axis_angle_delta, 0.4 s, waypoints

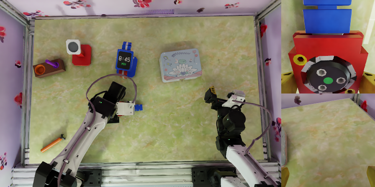R 382 -346 85, 89 -21 -41, -24 -97 -4, 93. L 312 144 43, -1 1 -100, -100 -3 1, 66. Camera 307 20 862, 9 0 -100, -2 -100 0

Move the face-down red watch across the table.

right position: 0.0 0.0 0.0
left position: 0.5 0.4 -1.3; rotation: -0.26 -0.58 -0.77 1.4; gripper: 5.2
